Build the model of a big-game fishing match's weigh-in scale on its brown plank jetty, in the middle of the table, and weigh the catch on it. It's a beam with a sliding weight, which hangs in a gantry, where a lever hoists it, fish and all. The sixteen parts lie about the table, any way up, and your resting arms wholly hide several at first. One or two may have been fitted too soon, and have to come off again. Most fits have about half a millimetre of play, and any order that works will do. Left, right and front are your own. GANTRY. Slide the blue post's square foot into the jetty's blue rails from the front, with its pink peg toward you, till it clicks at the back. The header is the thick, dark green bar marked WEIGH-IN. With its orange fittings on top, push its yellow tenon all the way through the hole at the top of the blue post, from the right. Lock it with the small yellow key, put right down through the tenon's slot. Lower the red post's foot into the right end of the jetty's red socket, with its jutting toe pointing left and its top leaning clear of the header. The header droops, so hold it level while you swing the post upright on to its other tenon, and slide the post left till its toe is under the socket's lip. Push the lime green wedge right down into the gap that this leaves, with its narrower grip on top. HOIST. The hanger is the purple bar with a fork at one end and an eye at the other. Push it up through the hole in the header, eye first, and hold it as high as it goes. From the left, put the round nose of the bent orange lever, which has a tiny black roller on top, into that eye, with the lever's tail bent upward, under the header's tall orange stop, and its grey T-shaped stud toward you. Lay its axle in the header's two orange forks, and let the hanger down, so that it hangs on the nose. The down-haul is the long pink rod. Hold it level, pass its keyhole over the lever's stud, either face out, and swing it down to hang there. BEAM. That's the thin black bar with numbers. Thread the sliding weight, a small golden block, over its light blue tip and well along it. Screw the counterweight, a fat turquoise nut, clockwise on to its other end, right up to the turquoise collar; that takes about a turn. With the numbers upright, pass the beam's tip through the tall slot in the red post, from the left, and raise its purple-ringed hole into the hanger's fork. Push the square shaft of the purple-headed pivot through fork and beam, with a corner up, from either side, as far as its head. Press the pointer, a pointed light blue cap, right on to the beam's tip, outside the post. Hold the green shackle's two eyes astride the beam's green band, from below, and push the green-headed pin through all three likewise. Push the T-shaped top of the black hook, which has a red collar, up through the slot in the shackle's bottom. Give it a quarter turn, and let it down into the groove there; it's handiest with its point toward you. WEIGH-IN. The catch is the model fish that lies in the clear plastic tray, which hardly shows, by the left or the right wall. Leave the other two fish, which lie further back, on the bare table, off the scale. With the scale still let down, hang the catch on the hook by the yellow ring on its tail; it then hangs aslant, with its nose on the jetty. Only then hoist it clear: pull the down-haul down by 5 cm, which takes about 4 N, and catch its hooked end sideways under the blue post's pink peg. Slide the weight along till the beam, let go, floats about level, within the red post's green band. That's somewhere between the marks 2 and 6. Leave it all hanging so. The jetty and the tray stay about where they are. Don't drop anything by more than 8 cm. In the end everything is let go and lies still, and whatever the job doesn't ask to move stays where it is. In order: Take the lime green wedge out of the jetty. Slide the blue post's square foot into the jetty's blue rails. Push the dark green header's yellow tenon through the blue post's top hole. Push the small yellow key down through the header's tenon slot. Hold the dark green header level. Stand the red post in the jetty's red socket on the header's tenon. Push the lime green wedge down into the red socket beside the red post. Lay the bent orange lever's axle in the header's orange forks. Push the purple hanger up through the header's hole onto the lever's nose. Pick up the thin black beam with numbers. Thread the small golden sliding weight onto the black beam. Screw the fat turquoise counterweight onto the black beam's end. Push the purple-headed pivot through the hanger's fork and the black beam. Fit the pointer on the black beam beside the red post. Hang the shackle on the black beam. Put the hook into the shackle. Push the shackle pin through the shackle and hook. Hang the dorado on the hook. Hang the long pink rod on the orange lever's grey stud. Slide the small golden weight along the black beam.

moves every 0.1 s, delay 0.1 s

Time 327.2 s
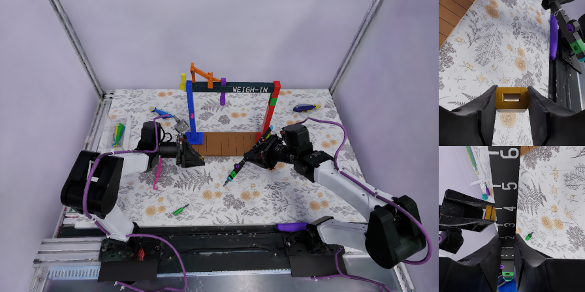C555 R526683367430553548545585472016 L489688370598516514521438425034

R476484465512470515490 L496436506475498489490
R476485463513470515490 L496435507476498488490
R476486462512469515490 L495435507476498488490
R476487460512468515490 L494436506476498489490
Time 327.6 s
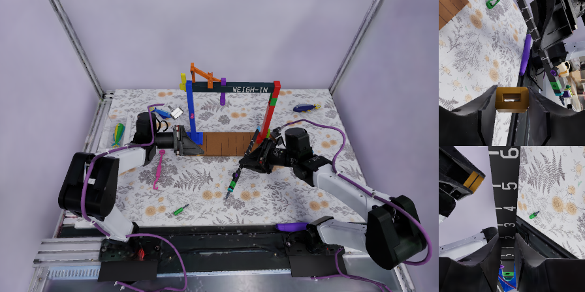C555 R520680359415541534539591489016 L489677372598511517518417447034

R476488460512468514490 L495435505478498489490
R478490459511469514490 L495434503480498489490
R479491458511469514490 L499448492487499491490
R481491458511469514490 L503463483494500494490
